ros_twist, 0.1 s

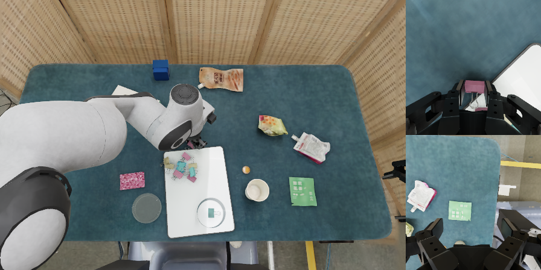R 299 -485 302, 0 0 -100, -100 -8 0, 85. L 513 5 29, -3 -4 -100, -64 -76 5, 29. Camera 218 -25 869, 36 -1 -93, 3 -100 2

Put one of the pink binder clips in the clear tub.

right_twist: {linear: {x: 0.000, y: 0.000, z: 0.000}, angular: {x: 0.00, y: 0.00, z: 0.00}}
right_gripper: {position: 0.085}
left_twist: {linear: {x: 0.068, y: 0.002, z: 0.009}, angular: {x: 0.00, y: 0.00, z: 0.00}}
left_gripper: {position: 0.000}
